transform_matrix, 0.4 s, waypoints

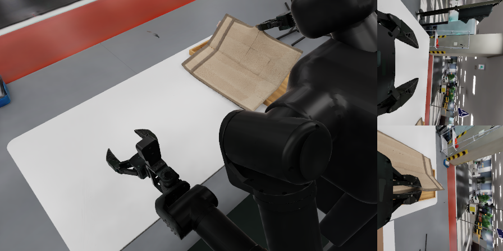R 537 -491 192, 83 -1 -56, -1 -100 -1, 9. L 464 264 136, 99 2 -12, 3 -100 6, 95. Camera -110 484 853, 49 -44 -75, -66 -75 0
right matrix: 0.556 -0.014 0.831 0.537 -0.014 -1.000 -0.007 -0.491 0.831 -0.008 -0.556 0.192; gripper: 0.009
left matrix: 0.115 0.028 0.993 0.464 0.062 -0.998 0.021 0.264 0.991 0.059 -0.116 0.136; gripper: 0.095

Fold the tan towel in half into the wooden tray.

right matrix: 0.549 -0.021 0.836 0.538 -0.008 -1.000 -0.020 -0.551 0.836 0.004 -0.549 0.195; gripper: 0.000
